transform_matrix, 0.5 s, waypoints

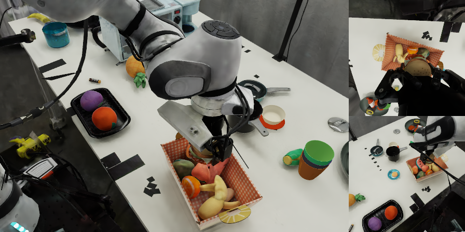R 432 -270 171, -3 0 -100, 11 99 0, 80. Camera 56 -538 770, 50 49 -71, 70 -71 0
matrix: -0.993 0.115 -0.031 0.432 0.115 0.993 -0.001 -0.270 0.031 -0.005 -1.000 0.171; gripper: 0.080

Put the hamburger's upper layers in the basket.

matrix: -0.975 0.222 0.007 0.387 0.222 0.975 -0.003 -0.327 -0.007 -0.001 -1.000 0.098; gripper: 0.039
